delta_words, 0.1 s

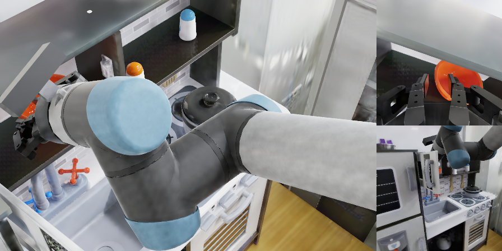R -225 495 472, -60 58 55, 49 -28 83, 32. Camera 782, 0 74 67, 100 0 0

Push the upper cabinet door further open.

R right 6 up 6 near 5 tipaway 0 open 1
